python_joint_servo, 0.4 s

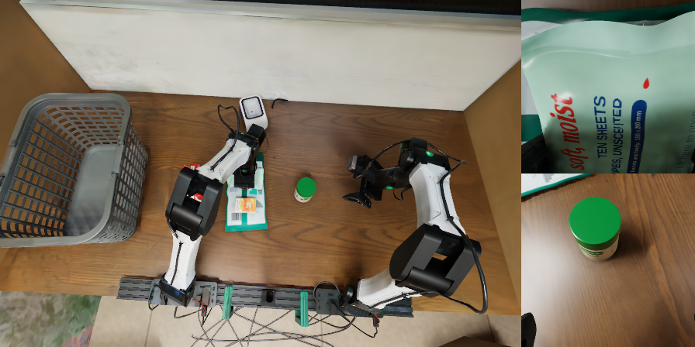R joints -16 102 81 -71 -41 -92, 335 -235 165, 16 62 -76, 97 -24 0, 97. L joints -22 127 96 -60 1 -113, 385 91 35, -2 1 -100, 100 1 -2, 71. Camera 26 36 908, 40 0 -92, 6 -100 2
right.servo_j([-0.285, 1.780, 1.421, -1.244, -0.707, -1.604])
right.gripper.move(0.097)
left.servo_j([-0.391, 2.209, 1.669, -1.045, 0.011, -1.973])
left.gripper.move(0.071)

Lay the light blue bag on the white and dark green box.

left.servo_j([-0.397, 2.214, 1.678, -1.047, 0.004, -1.973])
left.gripper.move(0.066)
